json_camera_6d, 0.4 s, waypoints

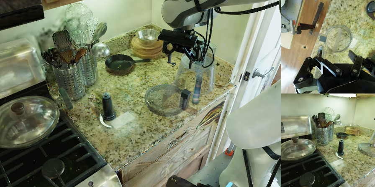R 158 -115 988, 1 77 64, -89 -29 36, 85. Camera 797, 0 -75 -66
{"arm": {"position": [0.158, -0.115, 0.988], "rotation": [-0.461, 0.568, -0.682, -0.888, -0.287, 0.361], "gripper": 0.085}}

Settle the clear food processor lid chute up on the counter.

{"arm": {"position": [0.143, -0.084, 0.991], "rotation": [-0.598, 0.527, -0.604, -0.802, -0.394, 0.450], "gripper": 0.086}}
